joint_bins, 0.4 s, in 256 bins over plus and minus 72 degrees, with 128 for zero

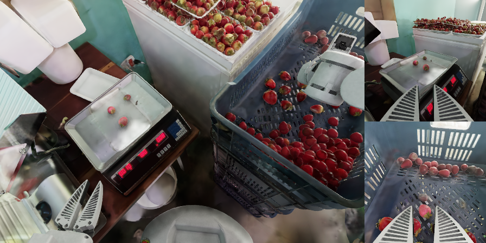R joints 47 -47 -122 -87 138 -1 -57, 729 -364 188, 58 -35 -74, -47 -88 5, 41. L joints 131 14 -11 -162 -16 16 10, 331 265 224, 91 1 -41, 0 -100 -3, 27. Camera 286 -23 767, 40 11 -91, 8 -99 -9

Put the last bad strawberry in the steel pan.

122 134 128 142 128 126 136 91 128 128 128 128 128 128 128 60
